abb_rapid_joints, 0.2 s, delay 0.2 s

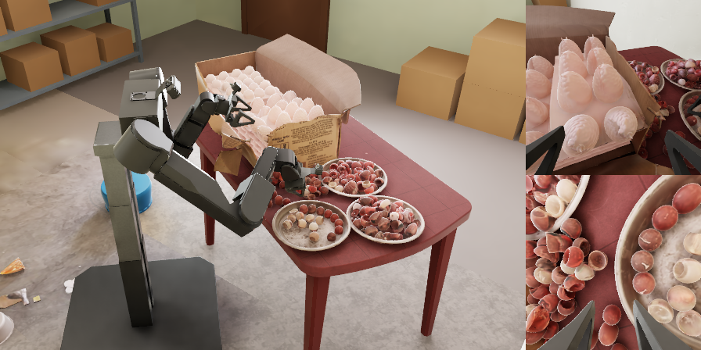R joints -50 11 63 -87 -63 -71 61, 512 -10 83, 37 22 -90, -14 -95 -29, 38. L joints 6 -8 6 142 9 2 -80, 360 240 264, 93 1 -37, 0 -100 -1, 99. Camera 172 -1542 1217, 11 82 -56, 99 -13 0
T_ROB_R: MoveAbsJ [-50.4,11.1,62.7,-87.5,-63.5,-71.0,61.2], vmax, fine, tool0;
T_ROB_R: g_MoveTo 37.7;
T_ROB_L: MoveAbsJ [5.7,-7.8,5.8,142.3,9.1,2.1,-80.1], vmax, fine, tool0;
T_ROB_L: g_MoveTo 99.3;

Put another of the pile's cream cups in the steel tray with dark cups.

T_ROB_R: MoveAbsJ [-48.7,2.3,60.6,-81.3,-55.9,-75.5,60.7], vmax, fine, tool0;
T_ROB_R: g_MoveTo 37.0;
